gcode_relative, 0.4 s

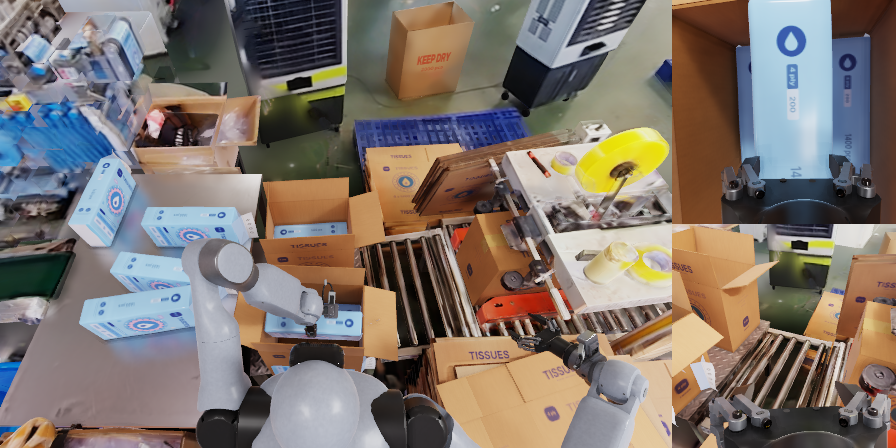R 302 -568 513, 71 39 -58, 50 -87 3, 90. L 361 59 331, 20 -1 -98, -98 4 -20, 73. Camera -114 -41 1619, 57 2 -82, 2 -100 -1

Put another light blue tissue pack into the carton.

T2 G91 G1 X-5.4 Y-0.1 Z-22.8 A0.2 B4.9 C-0.1 S33.4
